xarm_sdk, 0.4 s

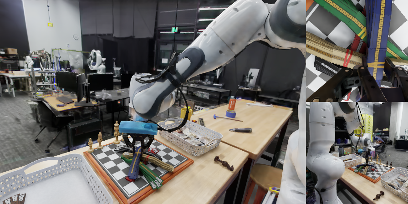R 509 140 65, 0 0 -100, 72 69 0, 27. Camera 58 498 443, 70 -67 -24, -68 -73 6
arm.set_servo_cartesian([508.9, 139.9, 64.8, 180.0, 0.2, 133.9])
arm.set_gripper_position(279)

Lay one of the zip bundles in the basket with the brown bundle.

arm.set_servo_cartesian([508.3, 139.7, 98.7, 179.9, 0.2, 133.8])
arm.set_gripper_position(0)
